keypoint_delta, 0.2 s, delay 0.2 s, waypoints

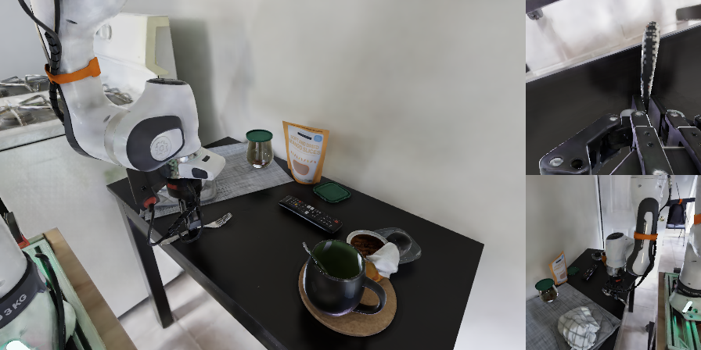R -166 463 493, 0 100 0, -48 0 88, 8. Camera 480, 1 53 85, 100 -1 0

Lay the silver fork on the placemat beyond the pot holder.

R500498499496499509504499495
